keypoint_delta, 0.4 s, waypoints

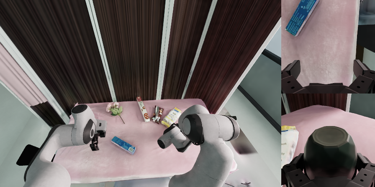R 340 1013 569, 67 41 62, 68 0 -73, 80. L -286 781 344, 2 100 -5, 8 -5 -100, 85. Camera 1075, -2 71 70, 100 2 0

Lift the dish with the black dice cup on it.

R500536500527500471473500530
